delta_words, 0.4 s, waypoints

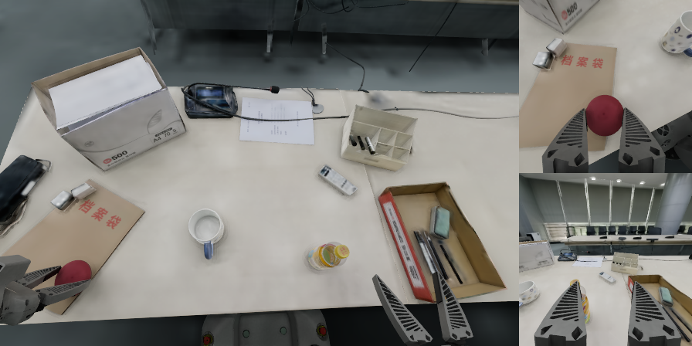R 327 500 -3, -5 36 93, 100 1 4, 119. L -474 689 0, 12 95 29, 94 -2 -35, 85. Camera 760, 4 91 42, 100 -5 0

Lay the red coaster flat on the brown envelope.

R close 1 L left 34 down 21 near 8 ccw 4 tipleft 1 close 16
